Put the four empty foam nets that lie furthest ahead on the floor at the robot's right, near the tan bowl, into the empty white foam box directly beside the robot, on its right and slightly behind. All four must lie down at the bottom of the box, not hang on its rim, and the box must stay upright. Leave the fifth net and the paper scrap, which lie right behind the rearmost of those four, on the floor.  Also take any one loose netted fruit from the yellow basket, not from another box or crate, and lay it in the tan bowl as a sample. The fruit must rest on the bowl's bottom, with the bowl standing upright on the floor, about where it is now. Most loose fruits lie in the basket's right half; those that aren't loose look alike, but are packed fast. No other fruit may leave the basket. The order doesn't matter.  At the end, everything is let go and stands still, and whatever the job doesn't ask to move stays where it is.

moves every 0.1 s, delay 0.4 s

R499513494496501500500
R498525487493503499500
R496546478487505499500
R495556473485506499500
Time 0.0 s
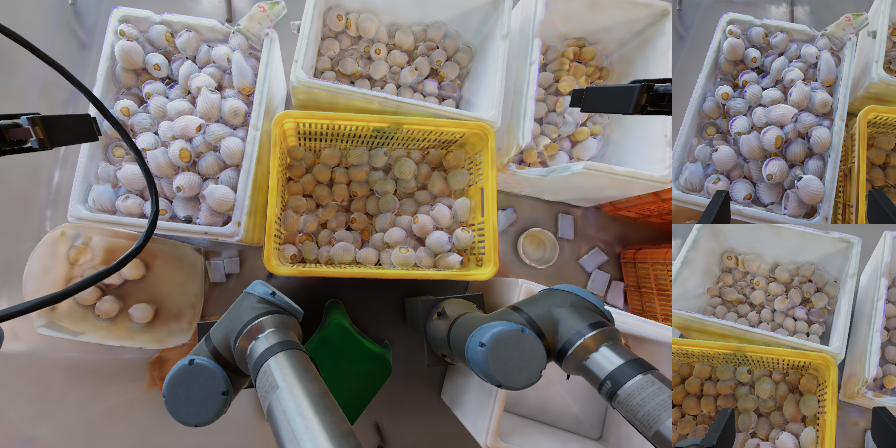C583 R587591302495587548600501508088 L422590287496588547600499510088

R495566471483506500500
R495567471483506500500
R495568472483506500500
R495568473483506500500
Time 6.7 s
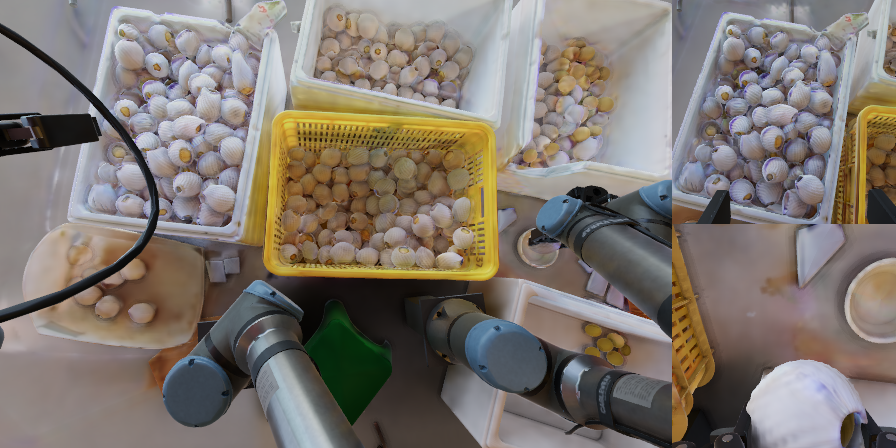C583 R648706259497598482598500483062 L422590287496588547600499510088

R555553498
R551556498501500500490
R533552499
R520545499
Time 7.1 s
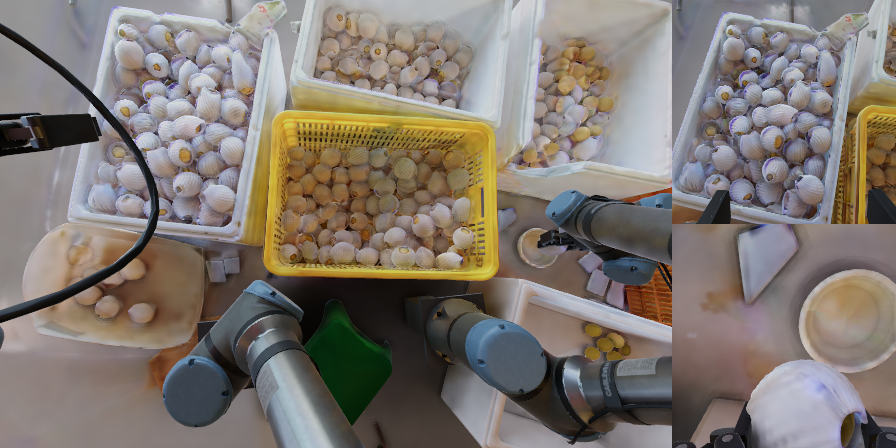C583 R668724258497599483599500483062 L422590287496588547600499510088

R506526500
R504511500
hold
hold
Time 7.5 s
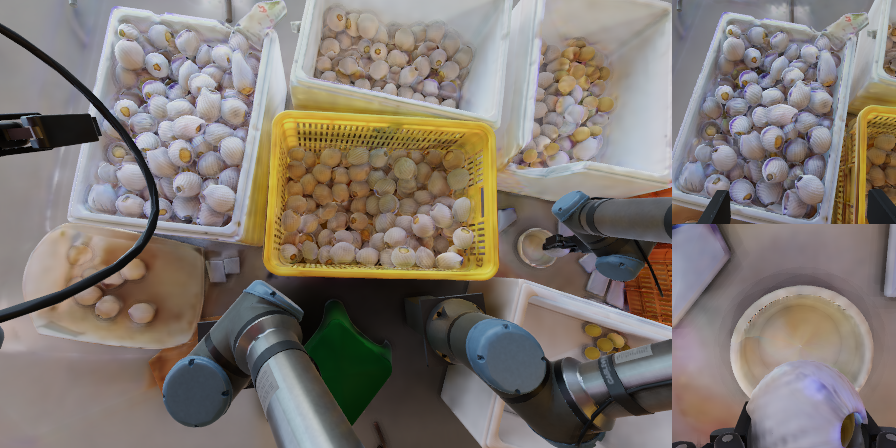C583 R684743258497599484599500483062 L422590287496588547600499510088

hold
R501511500
R500523500
R500531500
R500530500
R500523500
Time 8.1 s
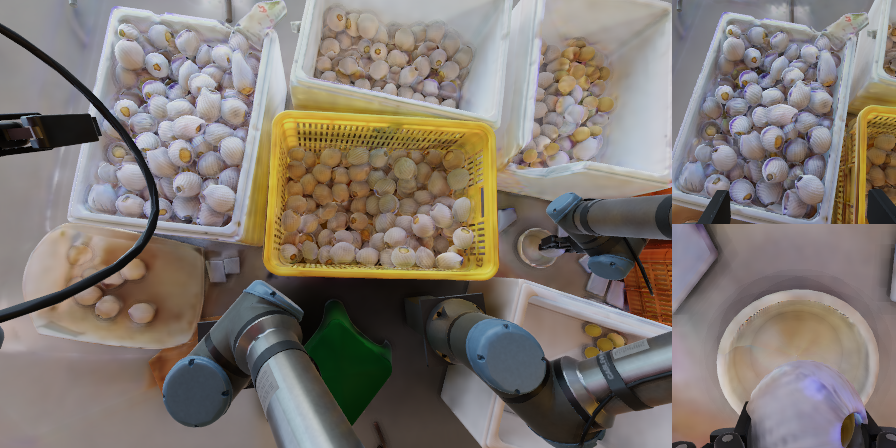C583 R685748258497599484599500483062 L422590287496588547600499510088

R500517500
R500508500500500500526
R500503500500500500526
R500500500500500500526
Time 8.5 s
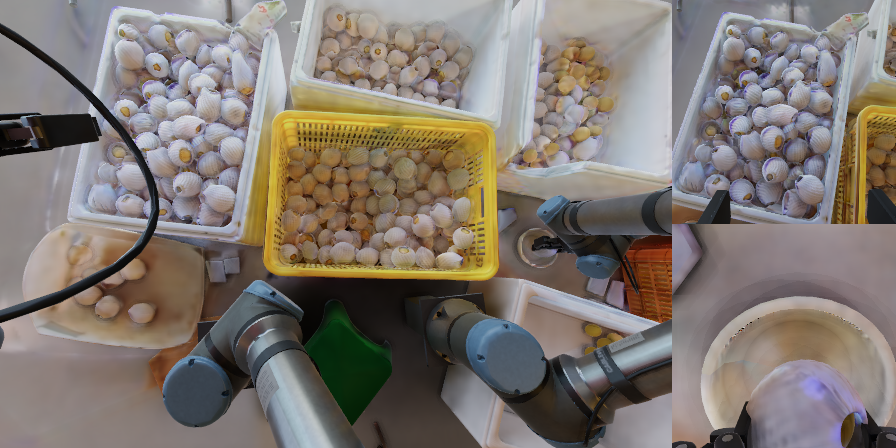C583 R685758258497599484599500483062 L422590287496588547600499510088

R500500500500500500519
R500500500500500500506
hold
hold
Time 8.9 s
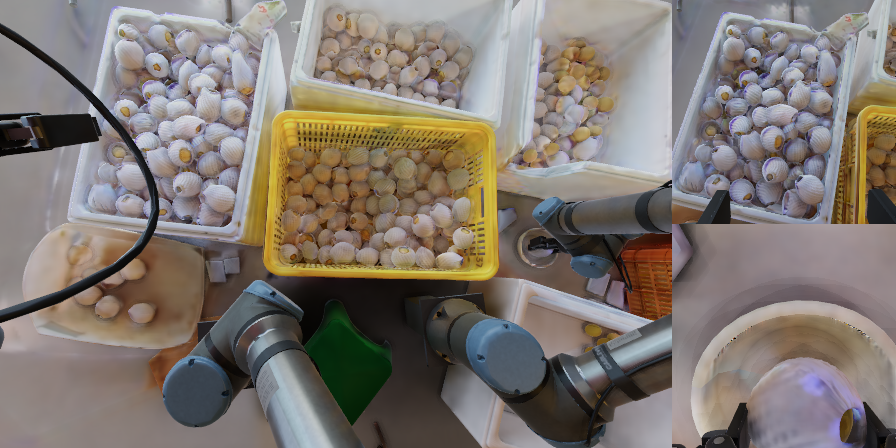C583 R685761258497599484599500483075 L422590287496588547600499510088

hold
hold
hold
hold
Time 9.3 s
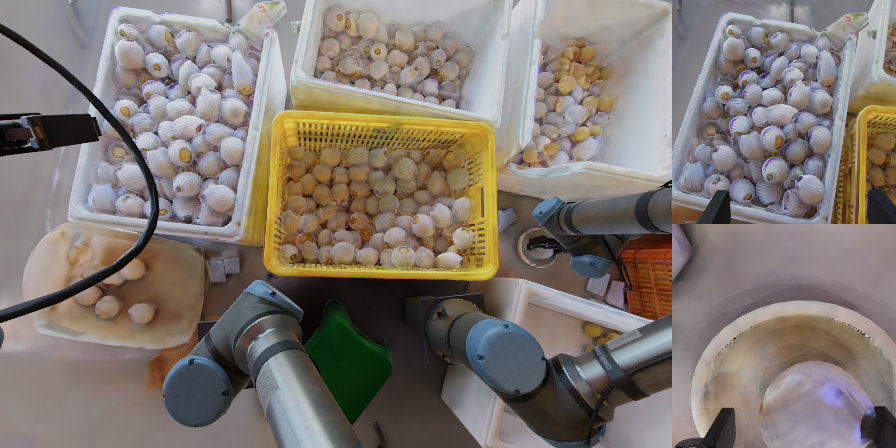C583 R685761258497599484599500483088 L422590287496588547600499510088

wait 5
R500491500
R499481500
R507465504503500499500
R514458509506501498500
R536469521515501497500
R551487531522502496500
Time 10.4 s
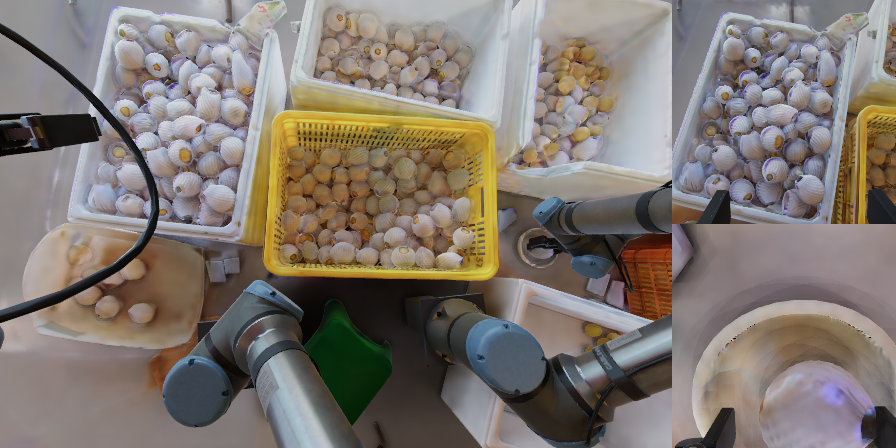C583 R685759258497599484599500483088 L422590287496588547600499510088

R564498537527502495500
R562498537526502495500
R550498530521501496500
R539499524516501497500
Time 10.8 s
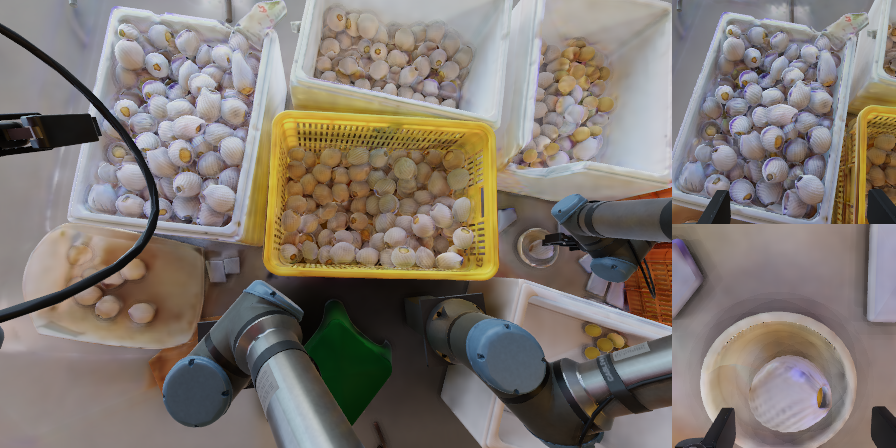C583 R693748262499600496598500482088 L422590287496588547600499510088

R518501511508501499500
R508501505503501500500
hold
hold
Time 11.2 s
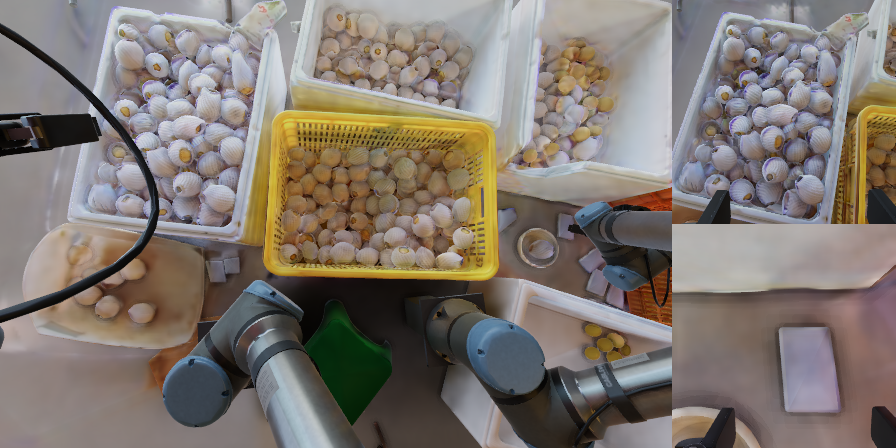C583 R714747275505597525598500480088 L422590287496588547600499510088

hold
hold
R500513504500499500500
R500526507
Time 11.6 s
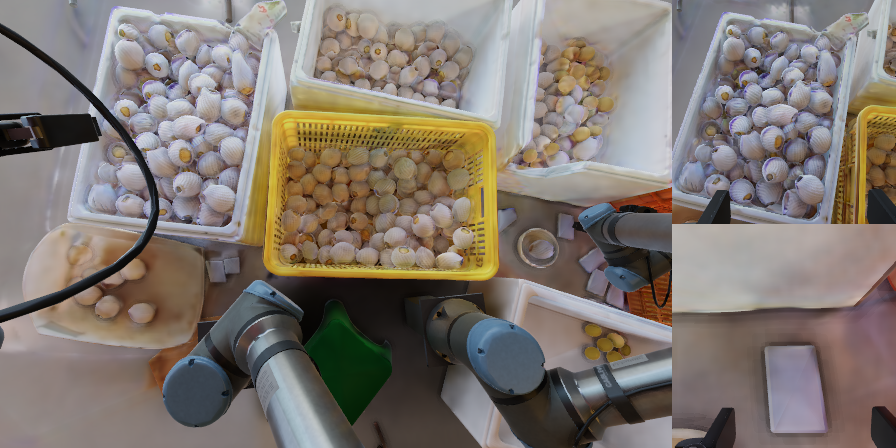C583 R717747277506595530598500479088 L422590287496588547600499510088

R501541510
R501545510501499500500
R501538508
R500528506
R500516504
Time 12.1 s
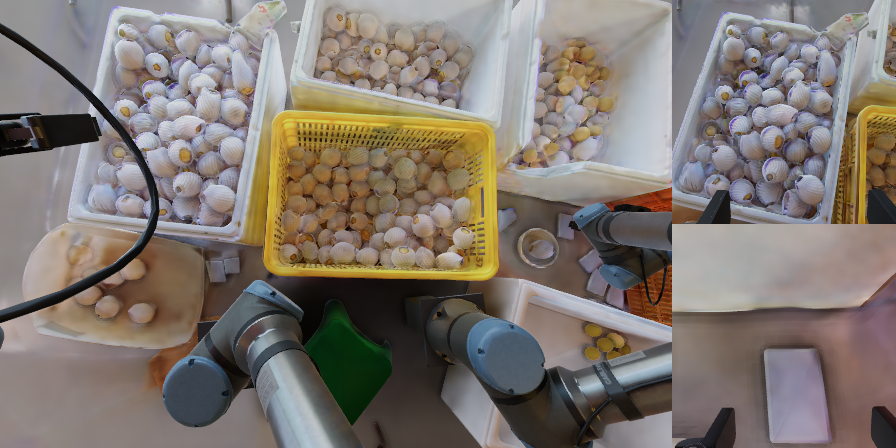C583 R717753278506595530598500480088 L422590287496588547600499510088

R500512503
R500506501500500500460
R500503500500500500460
R500500500500500500460
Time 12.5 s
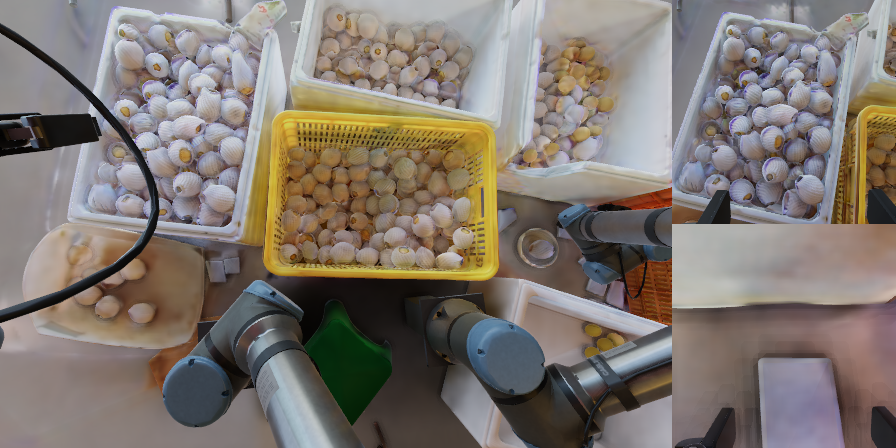C583 R717765281506595531598500481088 L422590287496588547600499510088

R500500500500500500460
R500500500500500500460
R500500500500500500460
R500500500500500500460
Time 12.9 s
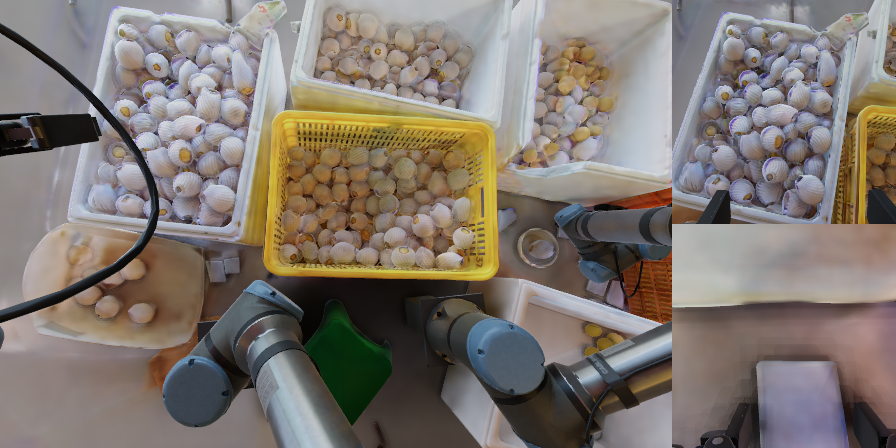C583 R717767281506595531598500481061 L422590287496588547600499510088

R500500500500500500460
hold
hold
hold
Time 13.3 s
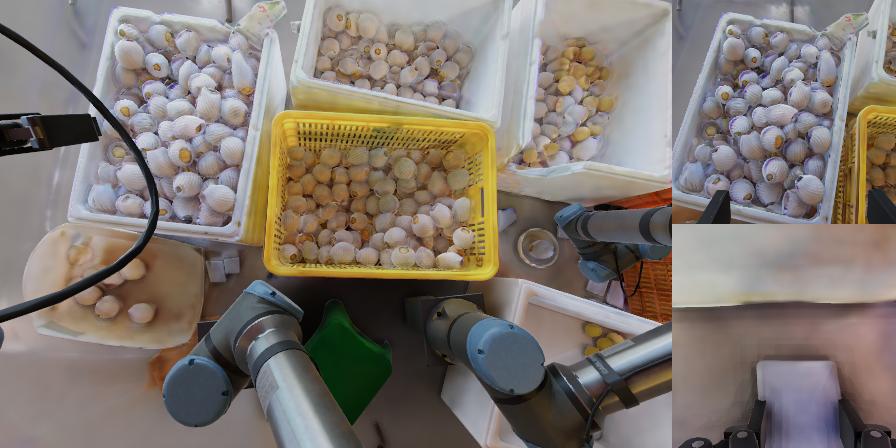C583 R717767281506595531598500481049 L422590287496588547600499510088

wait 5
R501489499
R501479497
R503457490499499500490
R506443484499498500490
R507431476499497500490
R506430471499497500490
R503430466
R502430464499499500490
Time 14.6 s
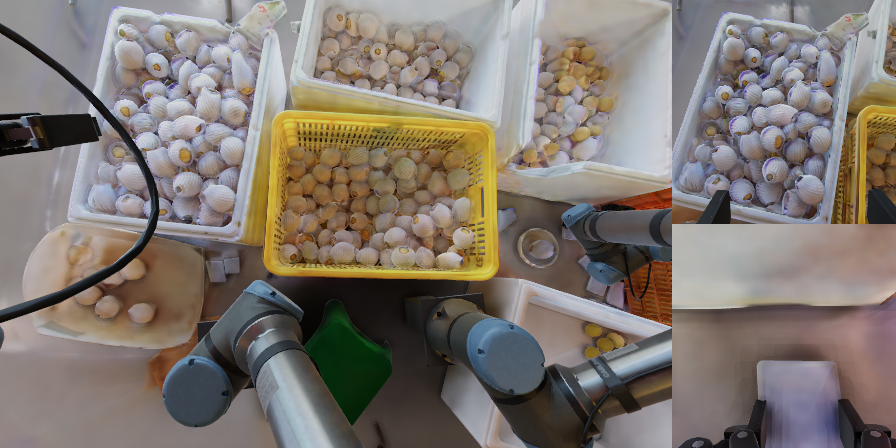C583 R718759279505595530598501482049 L422590287496588547600499510088

R497433461
R494434459499501500490
R488438455499502500490
R485439454499503500490
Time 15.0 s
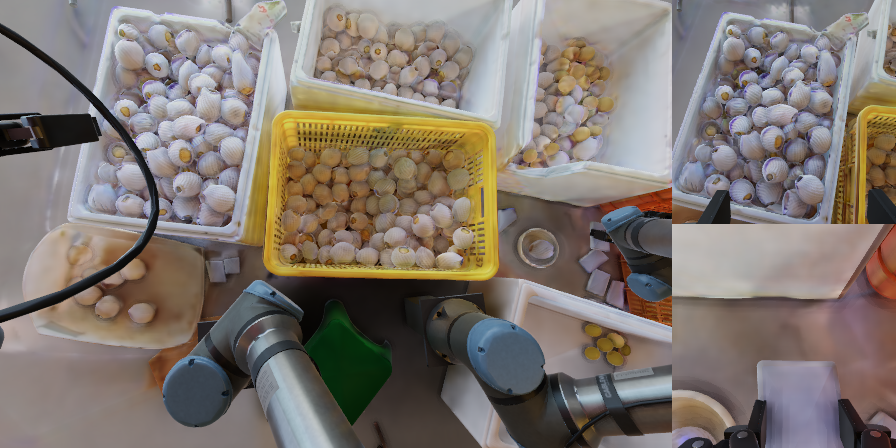C583 R720734268504596529599501485049 L422590287496588547600499510088

R480443452500504500490
R478444450500505499490
R475450447500505499490
R473453445500505500490
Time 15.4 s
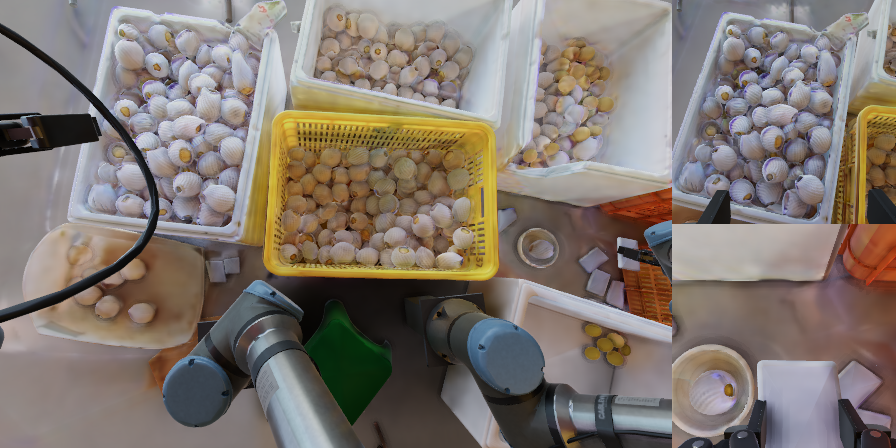C583 R717711253504596527599501483049 L422590287496588547600499510088

R470461441501505500490
R469466438502505500490
R468481434502504499490
R469491432502503499490
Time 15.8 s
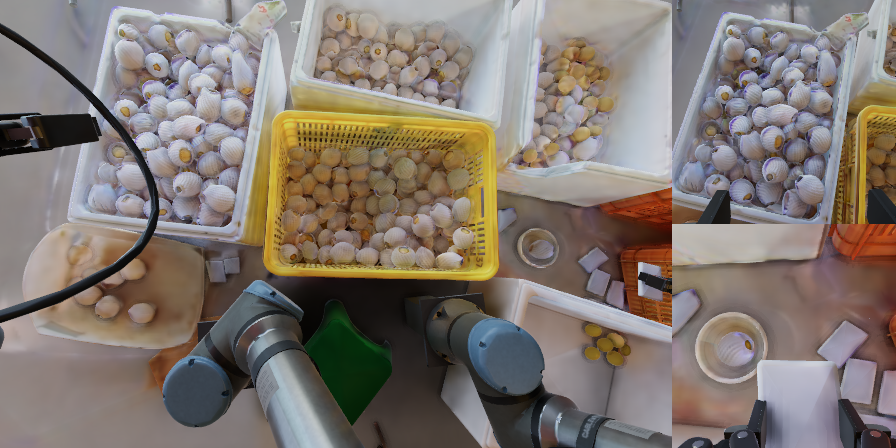C583 R709692235506596527597500477049 L422590287496588547600499510088

R470510433503501499490
R473522435503500499490
R476541443
R478551450502498499490
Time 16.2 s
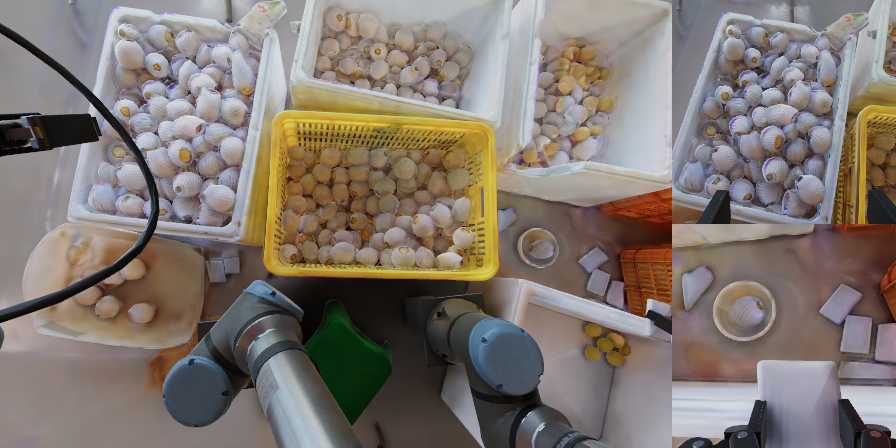C583 R698682212508596528596500472049 L422590287496588547600499510088

R480562461501497500490
R482566467501496500490
R484571476500497500490
R485573480499497500490
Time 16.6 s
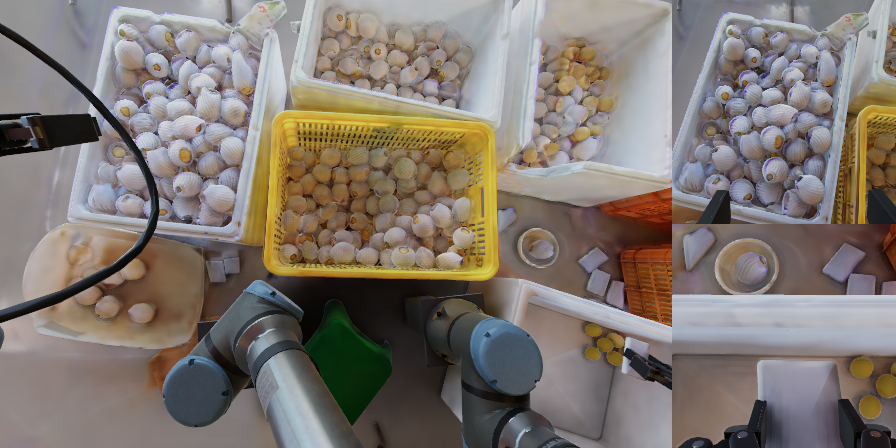C583 R689691190509595531596500472049 L422590287496588547600499510088

R486574486499497500490
R487574488499497501490
R489574492499497501490
R491574494499497500490
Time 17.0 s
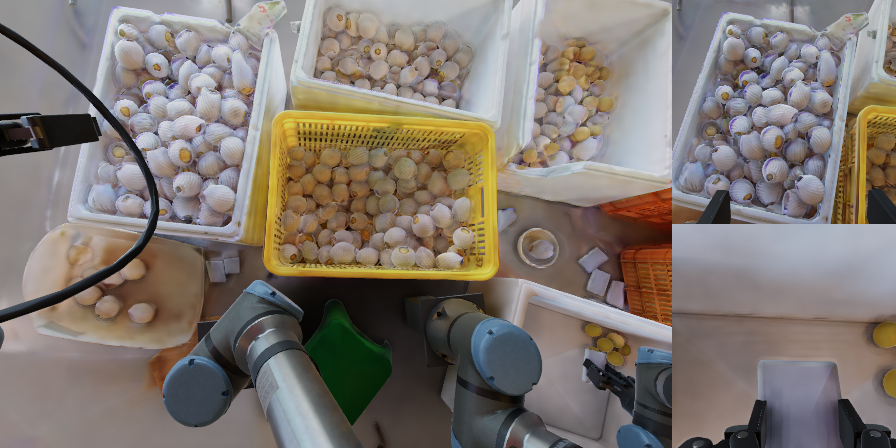C583 R683715178508594532597500476049 L422590287496588547600499510088

R493563496
R494551497499499500490
R498531499
R498522500
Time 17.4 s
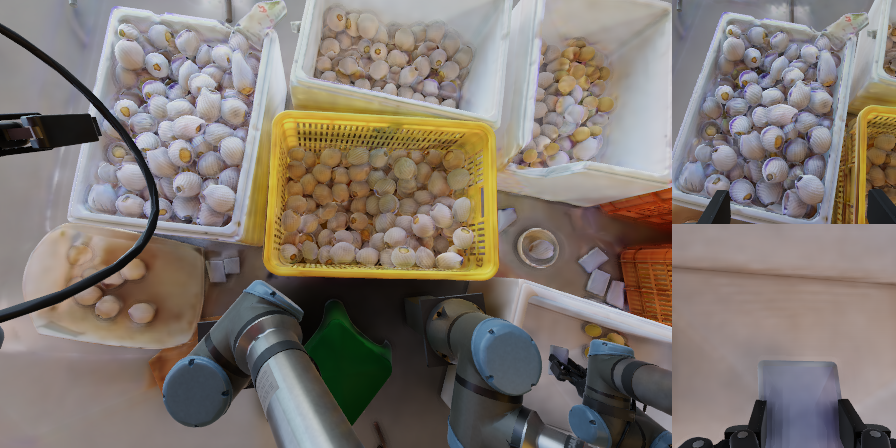C583 R678742174507595531598500479049 L422590287496588547600499510088

R500509500500499500539
R500504500500499500539
R501499500500500500539
R501499500500500500531
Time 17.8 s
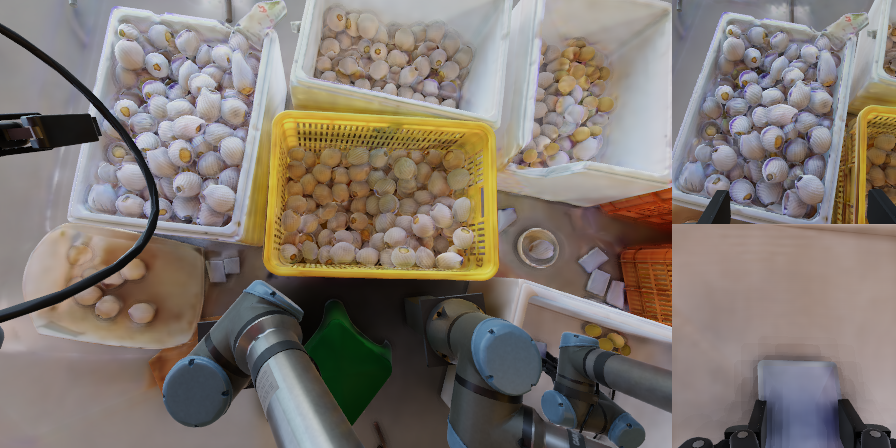C583 R676759173506595530598500481049 L422590287496588547600499510088

R501499500500500500518
R501499500500500500505
hold
hold
